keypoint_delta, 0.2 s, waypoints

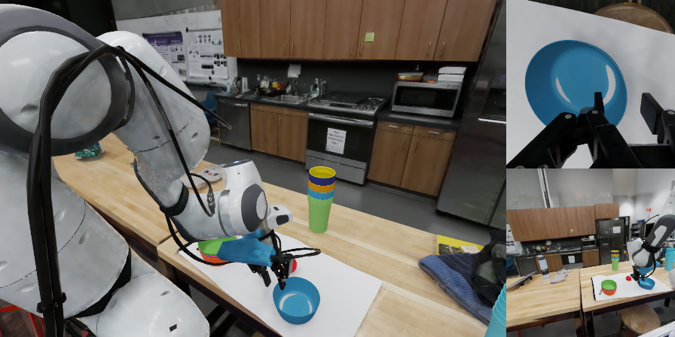R 31 577 506, 23 96 -13, -84 27 47, 42. Camera 647, -2 43 90, 100 4 0

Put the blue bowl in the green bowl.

R503521505501500497495501504
